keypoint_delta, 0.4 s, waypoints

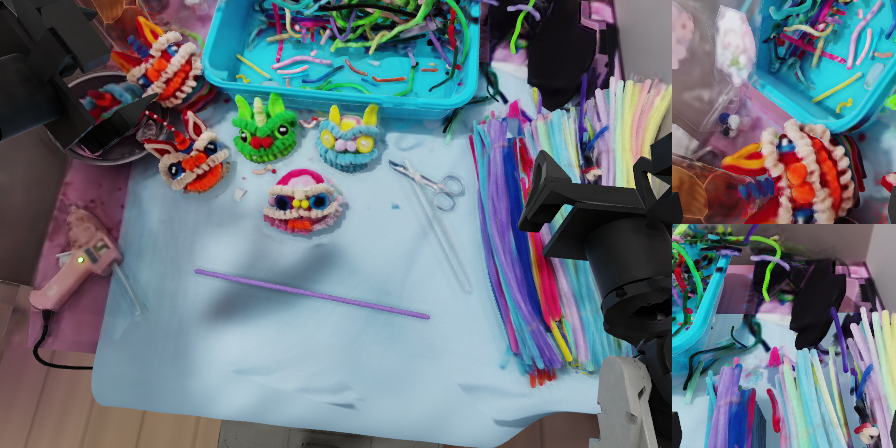R 232 357 175, 10 36 93, 99 1 -11, 89. L -240 332 293, 38 52 76, 48 60 -65, 90. Camera 510, -4 95 32, 100 4 0

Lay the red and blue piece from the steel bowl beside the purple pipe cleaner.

R500498501 L468486530418563426484580468
